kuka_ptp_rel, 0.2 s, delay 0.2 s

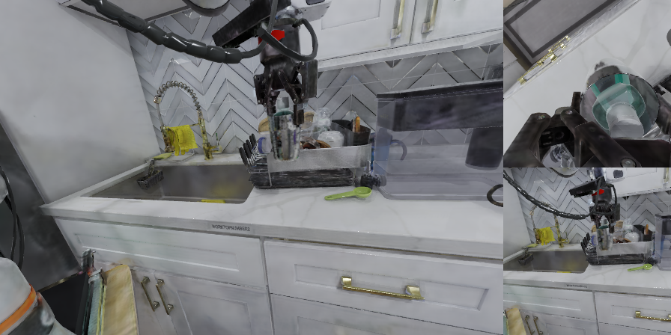R joints -8 -8 -5 -113 0 108 -13, 518 -120 228, 3 1 -100, -1 100 1, 70. Camera 238 -394 273, 53 78 -33, 80 -59 -12

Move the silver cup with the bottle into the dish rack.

PTP_REL {A1 2.44, A2 4.20, A3 2.53, A4 5.06, A5 -0.31, A6 -0.87, A7 5.09}
GRIP(29.2)
